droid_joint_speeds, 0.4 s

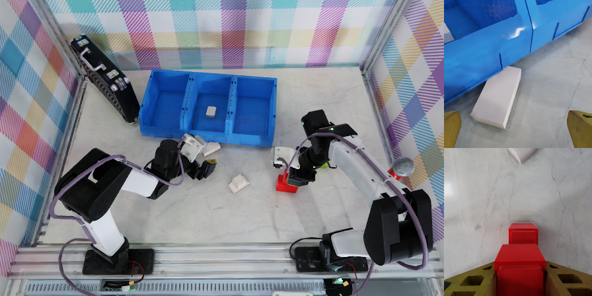R joints 13 77 55 -60 -19 -68, 224 -200 107, 4 34 -94, 99 -14 0, 31. L joints -31 100 29 42 12 7, 332 64 47, 62 -62 -49, -71 -71 0, 83. Camera -165 -12 950, 50 1 -87, -1 -100 -2

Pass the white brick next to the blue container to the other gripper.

[0.00, 0.00, 0.00, 0.00, 0.00, 0.00, 1.00, 0.00, 0.01, 0.00, 0.01, 0.00, 0.00, 0.12]
